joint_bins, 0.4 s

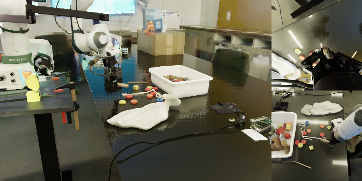R joints 33 36 -22 -141 -31 188 68, 476 101 63, 22 -8 -97, 35 94 0, 23. Camera 195 -1127 463, 30 90 -33, 95 -31 0

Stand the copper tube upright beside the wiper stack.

17 136 240 148 180 75 77 0
